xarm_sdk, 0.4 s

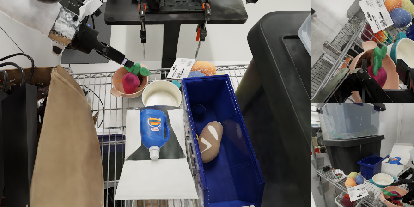R 611 -154 97, 5 75 -66, 69 45 57, 50. Camera 994 -61 571, -45 0 -89, -1 100 1
arm.set_servo_cartesian([610.8, -153.9, 97.2, 139.1, -29.7, 146.6])
arm.set_gripper_position(481)

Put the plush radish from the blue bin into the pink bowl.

arm.set_servo_cartesian([609.2, -178.3, 183.9, 138.4, -30.2, 147.4])
